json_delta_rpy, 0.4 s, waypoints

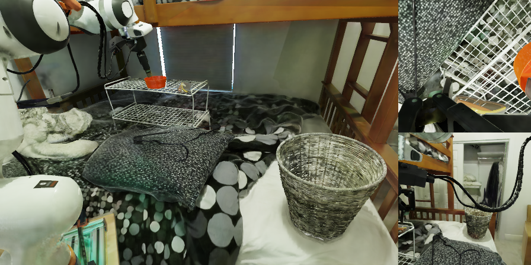R 381 606 432, 24 15 -96, 7 98 18, 88. Camera 233 -357 629, 32 81 -48, 92 -39 -5

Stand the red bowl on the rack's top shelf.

{"done": true}
